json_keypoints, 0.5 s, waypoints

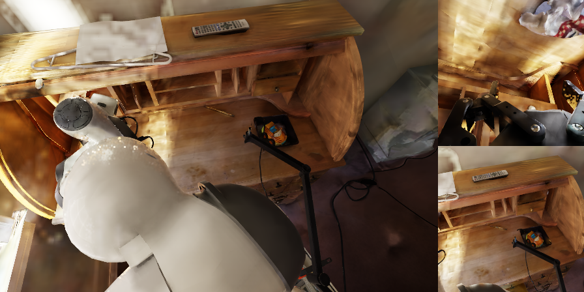R -113 710 417, -3 50 -87, -100 -6 0, 88. Camera 3 179 1026, 26 42 -87, 85 -53 0
{"arm": {"points": [-109.2, 650.1, 520.8, -59.3, 713.0, 416.6, -166.9, 706.5, 416.9]}}

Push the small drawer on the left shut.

{"done": true}
